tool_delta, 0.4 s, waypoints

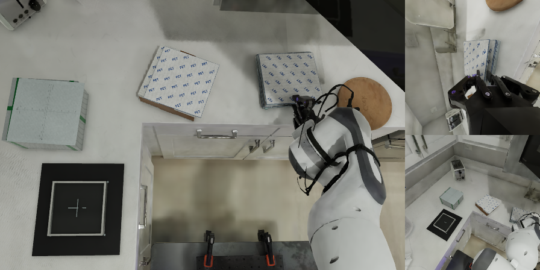R 342 915 328, -9 56 83, 6 83 -55, 22. Camera 990, 6 97 23, 100 -6 0

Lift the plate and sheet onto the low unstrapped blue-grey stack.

R506502510489503502501
